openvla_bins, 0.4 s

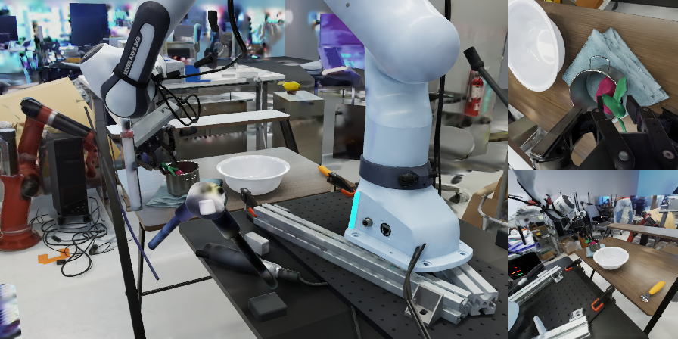R -225 -10 1186, 38 71 59, -68 65 -35, 37. Camera 493, 0 -94 -33

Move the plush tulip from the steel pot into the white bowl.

128 128 128 128 128 128 105
